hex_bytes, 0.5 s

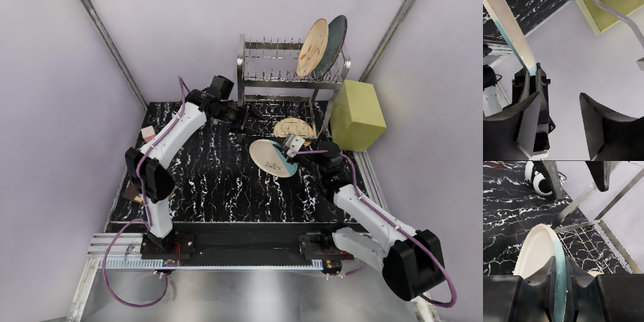R 120 604 425, -77 8 63, 53 -46 71, 12. L 58 556 470, 75 65 12, 28 -48 83, 47. Camera 853, -1 86 51, 100 1 0

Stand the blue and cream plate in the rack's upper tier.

82F82F80D7F1803801FFF87F7BC58B7C88327A5785
